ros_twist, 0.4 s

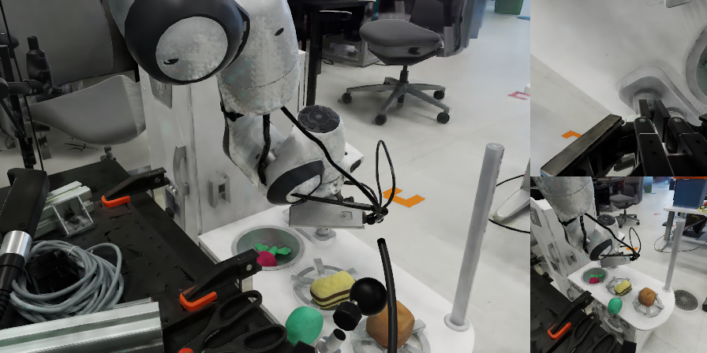R 708 149 61, 33 29 -90, -77 63 -8, 10. Camera 125 -512 663, 48 73 -49, 84 -54 0

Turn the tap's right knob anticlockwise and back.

twist: {linear: {x: -0.011, y: 0.015, z: -0.001}, angular: {x: 0.24, y: 0.22, z: -0.66}}
gripper: {position: 0.010}
